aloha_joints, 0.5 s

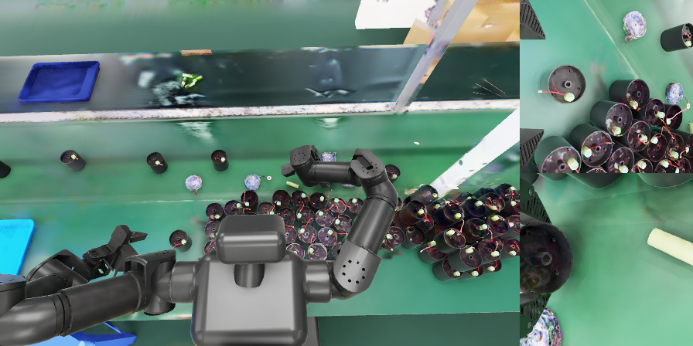R joints -91 -36 122 -97 1 64 72, 491 -320 38, 2 -49 -87, 100 7 -1, 74. L joints -27 149 -91 -144 55 -21 -20, 167 353 174, 41 -40 -82, -69 -72 0, 97. Camera -101 -36 1227, 46 1 -89, -2 -100 -2
[-0.477, 2.602, -1.589, -2.511, 0.951, -0.371, -0.353, 0.90, -1.582, -0.636, 2.127, -1.685, 0.013, 1.118, 1.258, 0.69]

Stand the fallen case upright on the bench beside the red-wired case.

[-0.477, 2.602, -1.590, -2.511, 0.951, -0.371, -0.353, 0.91, -1.696, -0.867, 1.840, -1.892, -0.205, 0.919, 1.292, 0.56]
